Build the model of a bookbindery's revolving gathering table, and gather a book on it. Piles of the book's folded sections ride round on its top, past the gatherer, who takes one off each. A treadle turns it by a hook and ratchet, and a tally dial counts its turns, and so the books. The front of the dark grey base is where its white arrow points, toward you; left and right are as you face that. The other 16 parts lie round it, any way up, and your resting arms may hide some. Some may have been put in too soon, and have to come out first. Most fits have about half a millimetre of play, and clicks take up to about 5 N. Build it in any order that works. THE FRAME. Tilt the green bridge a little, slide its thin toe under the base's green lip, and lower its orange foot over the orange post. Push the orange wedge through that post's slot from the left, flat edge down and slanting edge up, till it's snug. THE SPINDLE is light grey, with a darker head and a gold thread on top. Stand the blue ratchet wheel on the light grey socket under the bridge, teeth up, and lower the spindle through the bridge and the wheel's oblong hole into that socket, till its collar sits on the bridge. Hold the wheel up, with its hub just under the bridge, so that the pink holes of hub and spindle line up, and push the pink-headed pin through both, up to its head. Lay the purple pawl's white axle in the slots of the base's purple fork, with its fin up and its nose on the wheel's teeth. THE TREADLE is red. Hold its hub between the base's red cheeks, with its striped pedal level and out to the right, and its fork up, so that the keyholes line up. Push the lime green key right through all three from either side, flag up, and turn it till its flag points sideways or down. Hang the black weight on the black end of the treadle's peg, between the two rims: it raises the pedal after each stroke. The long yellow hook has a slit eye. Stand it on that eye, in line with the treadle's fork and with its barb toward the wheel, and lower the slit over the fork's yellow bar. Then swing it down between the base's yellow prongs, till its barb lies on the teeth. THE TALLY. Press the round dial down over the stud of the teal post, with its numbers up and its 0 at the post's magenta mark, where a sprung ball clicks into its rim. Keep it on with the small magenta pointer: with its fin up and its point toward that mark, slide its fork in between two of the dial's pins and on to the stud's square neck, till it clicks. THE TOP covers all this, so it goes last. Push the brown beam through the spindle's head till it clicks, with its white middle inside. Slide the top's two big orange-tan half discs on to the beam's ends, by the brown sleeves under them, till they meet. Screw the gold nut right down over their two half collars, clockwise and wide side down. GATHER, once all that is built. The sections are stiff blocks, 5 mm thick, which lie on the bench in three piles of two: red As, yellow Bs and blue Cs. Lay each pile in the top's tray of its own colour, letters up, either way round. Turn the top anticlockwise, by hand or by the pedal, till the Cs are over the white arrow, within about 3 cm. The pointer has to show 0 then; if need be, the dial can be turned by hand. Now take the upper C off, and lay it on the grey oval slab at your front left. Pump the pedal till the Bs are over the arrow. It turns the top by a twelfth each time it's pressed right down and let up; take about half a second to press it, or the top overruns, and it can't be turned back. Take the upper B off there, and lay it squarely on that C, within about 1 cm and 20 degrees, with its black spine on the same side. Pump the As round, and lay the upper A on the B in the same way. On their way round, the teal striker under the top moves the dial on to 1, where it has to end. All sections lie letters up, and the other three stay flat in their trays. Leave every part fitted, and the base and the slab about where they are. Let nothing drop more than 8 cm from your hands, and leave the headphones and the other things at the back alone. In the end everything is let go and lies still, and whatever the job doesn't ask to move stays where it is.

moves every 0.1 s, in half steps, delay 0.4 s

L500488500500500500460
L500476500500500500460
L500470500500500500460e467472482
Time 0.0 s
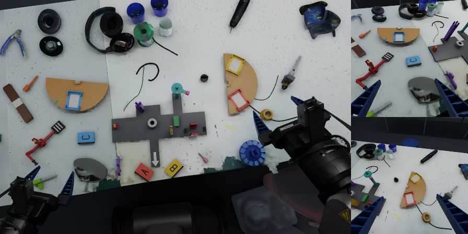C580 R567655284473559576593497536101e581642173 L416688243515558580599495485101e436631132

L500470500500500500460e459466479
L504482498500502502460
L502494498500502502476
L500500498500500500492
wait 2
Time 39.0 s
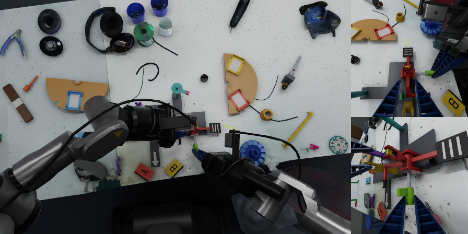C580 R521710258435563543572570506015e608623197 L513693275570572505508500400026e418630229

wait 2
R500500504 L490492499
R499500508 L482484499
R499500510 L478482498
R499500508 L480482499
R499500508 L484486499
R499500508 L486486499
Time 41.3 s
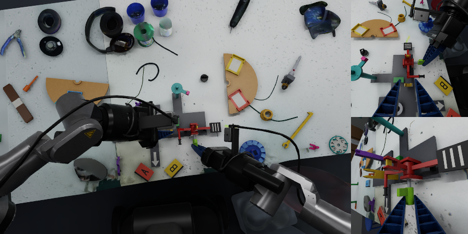C580 R520710262435563542572570506015e607624201 L502684274570572506508500400026e407625227

R499500508
R499500510
R499500510
R499500508
hold
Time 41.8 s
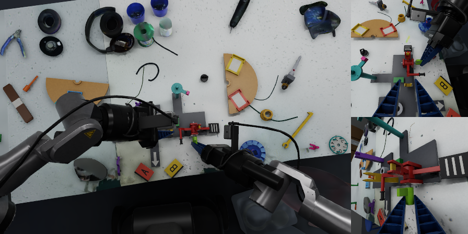C580 R520710264435563542572570506015e607624203 L502683274570572505508500400026e407625227

hold
hold
hold
R500500500501500486490 L490498499
R502502500502500470490 L478496498
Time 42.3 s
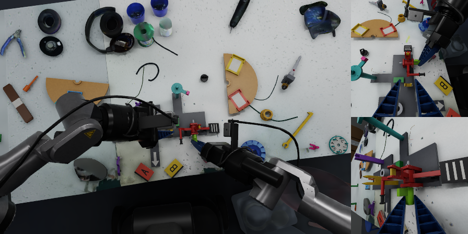C580 R520710266435563542572570506015e606624203 L502683274570572505508500400026e407625226

R500500500503502464490 L474496498
R500500500503502464490 L474496498
R500500498503502464490 L474496498
R500500498503500464490 L474496498
R500500500503500464490 L474496498
R500500500502500466490 L474496498
R498500500501500480490 L484498501
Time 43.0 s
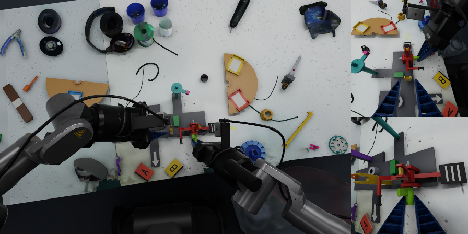C580 R521710266453576544587549508015e602631198 L498683273570572505508500400026e404624225

R498500500501500480490 L486498499
R500500500502500474490 L484496499
R500500500502500476490 L484498499
R500500500502500478490 L486498499
R500500500501500480490 L484498499
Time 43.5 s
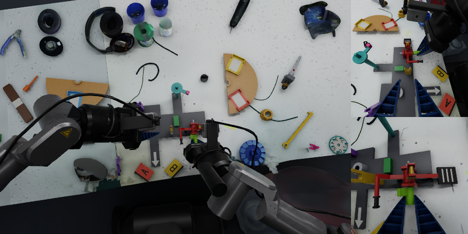C580 R521710266478586546598520508015e591640200 L491681273570572505508500400026e400622222

R500500500501500480490 L486498501
R500500500501500482490 L488498499
R500500500501500484490 L490498499
R500500500501500486490 L490498499
R500500500501500486490 L490498499
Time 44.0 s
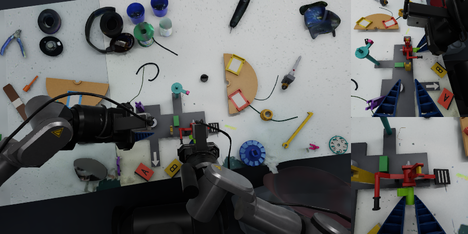C580 R522710266496588547600500508015e581645204 L487681273570572505508500400026e397621221

R500500500501500488490 L490500499
R500500500501500488490 L492500499
R500500500501500488490 L492500499
R500500500501500488490 L492498499
R500500500501500488490 L492498499
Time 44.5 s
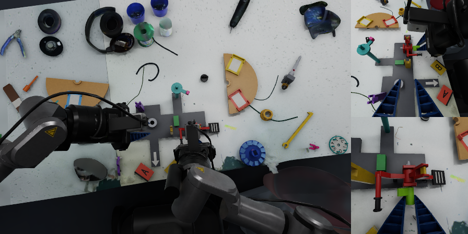C580 R522710266508587548599486508015e574647206 L485680272570572505508500400026e396620219

R500500500501500488490 L492498499
R500500500501500488490e468510494 L492500499
R500500498501500488490e469510490 L492500499
R500500498501502488490 L492498499
R500500498499502490490 L494498502
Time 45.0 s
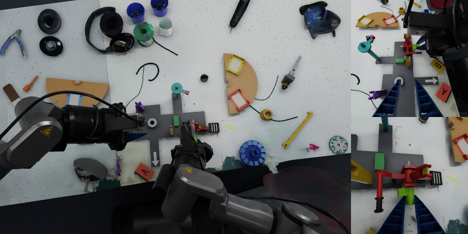C580 R522710266517585549597476508015e569649208 L483680272570572505508500400026e395620219

R500500498499500480490
R502498500502500468490
R500498498502500478490
R498500498501500492490e482502493
Re493502489
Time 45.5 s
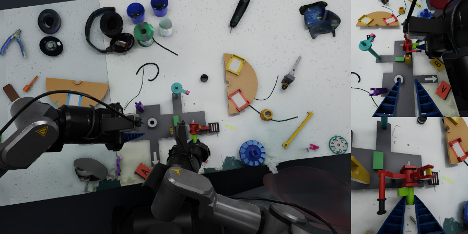C580 R522710266527582550593465508015e562650208 L481680272570572505508500400026e394619218

hold
hold
hold
R500500498500500500514
R500500500500500500508
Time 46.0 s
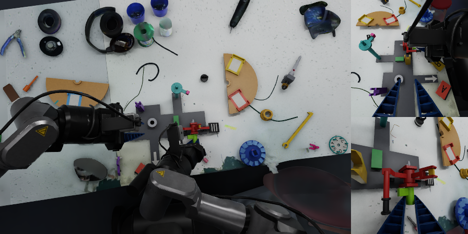C580 R523710266537578551588453507015e556651209 L481680272570572505508500400026e394619218

hold
hold
hold
hold
hold
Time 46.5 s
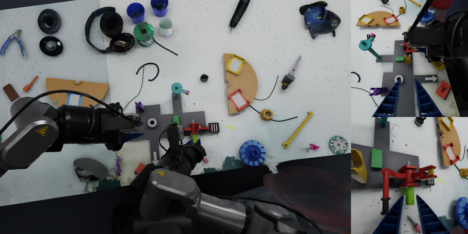C580 R523710266537578551588454507023e556651209 L481680272570572505508500400026e394619218

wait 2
R496490494
R491482487
R487478485
R491482487
R491480487508496501500e500506470
R491476487514492501500e505506458
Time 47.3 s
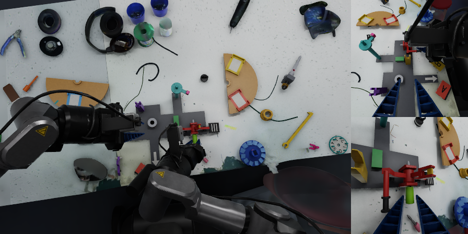C580 R522709265537578551588453507022e555651209 L481680272570572505508500400026e394619218

R489480479514492503500
R493484485512494503500
R499494492504496500500
Re497502484
Re497502484
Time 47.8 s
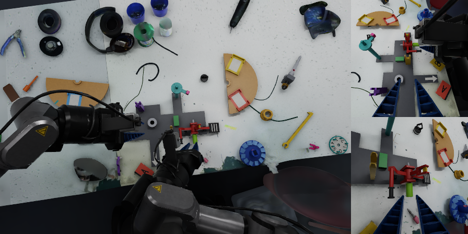C580 R519703262535574557588454507022e555652204 L481680272570572505508500400026e394619218

hold
hold
hold
hold
L463508511498494506500e490492493
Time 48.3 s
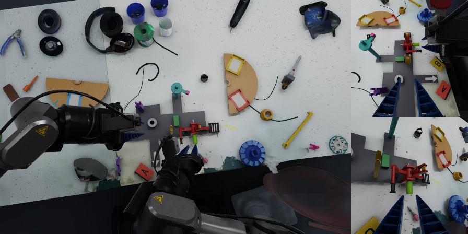C580 R519701261533573560588454507022e556652200 L481680272570572505508500400026e393619217

L367524540493476518500e467468480
L251530564488454531500e443438464
L173510560485440539500e433416451
L295496531492462523500e462446469
L306474514494464522500e470446470
L279456502492458522500e468434466
L303454502496462522500e474442470
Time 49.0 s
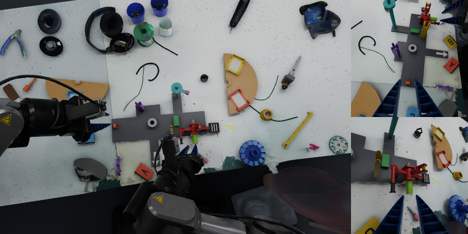C580 R519701261533573560588454507022e556652200 L446683281555582514530496405025e387611213

L428478497499486508500e491478487
L488496497
hold
hold
hold
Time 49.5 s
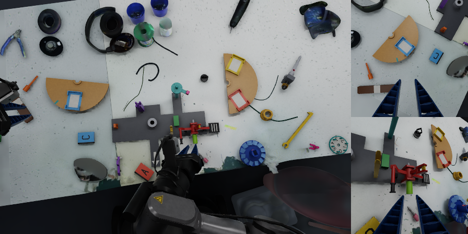C580 R519701261533573560588454507022e556652200 L397676284533591524559500419025e378597205

R503498508498498504500e508500503
R510488527495492512500e532496506
R522470552495486520500e561492511
R527440570500478524500e579484514
R523412574508474525500e583478514
R517402563514474521500e571478511
R511426541513482513500e548482506
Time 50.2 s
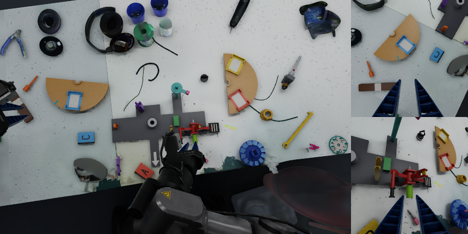C580 R519699265525576560591460513022e560651201 L396676284533591524559500420025e378596205

R509470515506494504500e520492503
R504496502
hold
hold
hold
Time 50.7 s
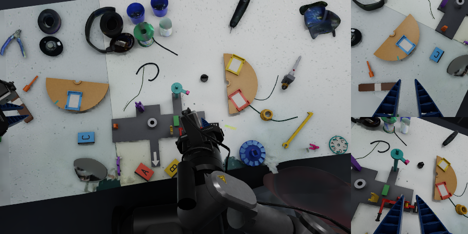C580 R522681279499574567592474530022e576647204 L396676284533591524559500419025e378596205

R502506504498500498500e500500504
R505520516494496494500e497500512
R507538535491490489500e496498522
R512552551489488489500e496496530
R519560564485486489500e493494538
R525564572480486493500e491492545
R528560578480490499500e488490549
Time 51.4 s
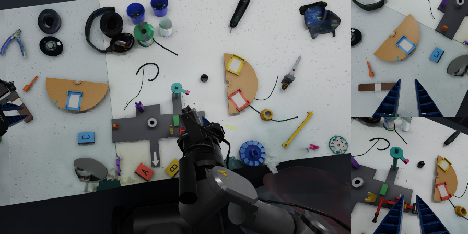C580 R523684281500576565590472533022e576647206 L396675284533591524559500419025e378596205

R532554581482494505500e488488549
R530544580483496511500e488486549
R526532576487500517500e489486547
R521520574490504521500e491484543
R515512565494504524500e491486537
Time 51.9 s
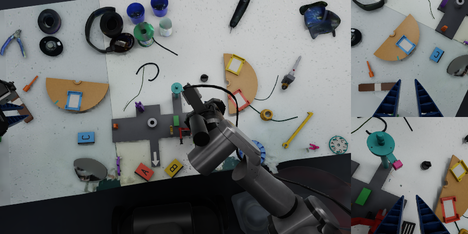C580 R528701297496586551583474550022e575645215 L396675284533591524559500419025e378596205

R512502557496504522500e492488531
R509498541499506518500e492490523
R502496526499504510500e495494514
R499500510e495498508
R496498506
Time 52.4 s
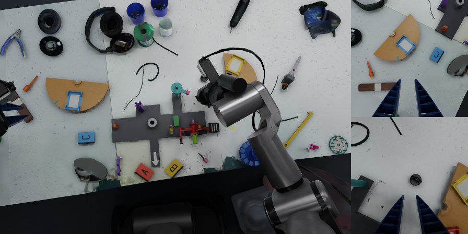C580 R533708314480589542585494552022e572642225 L396675284533591524559500419025e378596205

R496498502
hold
hold
hold
hold
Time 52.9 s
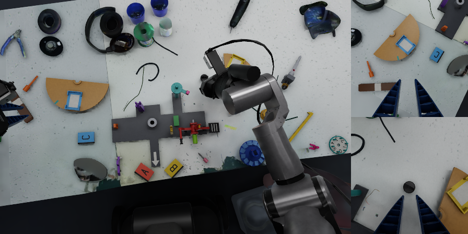C580 R534708318476588541586500550022e572641228 L396675284533591524559500419025e378596205

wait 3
R498508504500500502515
R498514506502500502515
R499516508500500500509
R500514506
R496512506
R496508504
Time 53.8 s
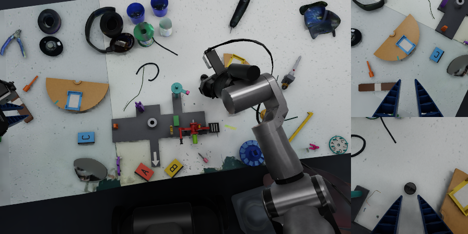C580 R534708319475587542586500551032e571641229 L396675284533591524559500419025e378596205

R498508504
R500508506502500502500
R498510504
R500510502
R500510502
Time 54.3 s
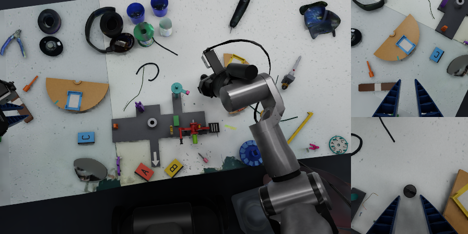C580 R533711320475588541586501551037e569640230 L396675284533591524559500419025e378596205

R498510504
R498508504
R498508504
R498508506
R496510504
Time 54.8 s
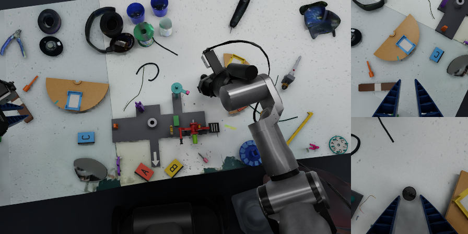C580 R533713321474587542586501551037e568640231 L396675284533591524559500419025e378596205

R496508504
R498508504
R500506502
hold
hold
